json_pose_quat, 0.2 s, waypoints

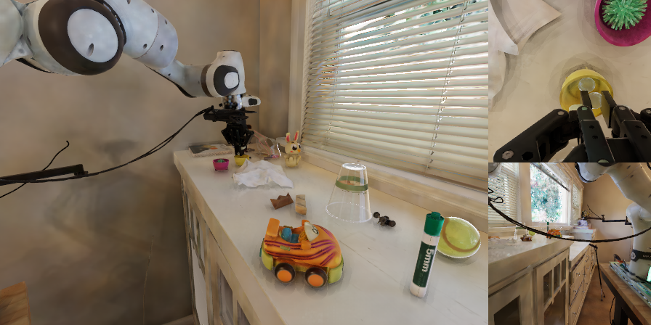R 780 190 53, 16 6 -99, -24 97 2, 17. Camera 194 -461 263, 66 70 -28, 73 -69 -1
{"arm": {"position": [0.780, 0.190, 0.053], "rotation": [0.083, -0.121, 0.989, 0.021], "gripper": 0.017}}

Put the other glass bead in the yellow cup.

{"arm": {"position": [0.787, 0.188, 0.055], "rotation": [0.088, -0.114, 0.990, 0.009], "gripper": 0.000}}
